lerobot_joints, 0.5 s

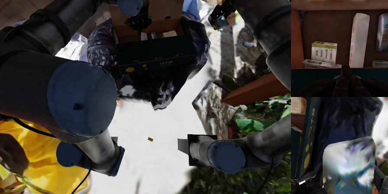R joints -84 -113 -80 -77 95 -23, 656 -351 640, 0 9 -100, 46 -88 -8, 72. L joints -103 -113 -83 -76 95 -27, 598 59 617, 0 9 -100, 24 -97 -9, 0. Camera 72 -2 1202, 27 3 -96, 3 -100 -2
{"right_j1.pos": -84.4, "right_j2.pos": -112.9, "right_j3.pos": -80.0, "right_j4.pos": -76.7, "right_j5.pos": 95.5, "right_j6.pos": -22.7, "right_grip.pos": 83, "left_j1.pos": -102.8, "left_j2.pos": -113.0, "left_j3.pos": -82.7, "left_j4.pos": -75.5, "left_j5.pos": 95.2, "left_j6.pos": -27.0, "left_grip.pos": 0}

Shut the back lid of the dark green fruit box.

{"right_j1.pos": -84.4, "right_j2.pos": -112.9, "right_j3.pos": -80.0, "right_j4.pos": -76.7, "right_j5.pos": 95.5, "right_j6.pos": -22.7, "right_grip.pos": 37, "left_j1.pos": -99.8, "left_j2.pos": -124.5, "left_j3.pos": -52.3, "left_j4.pos": -94.1, "left_j5.pos": 95.3, "left_j6.pos": -24.1, "left_grip.pos": 0}
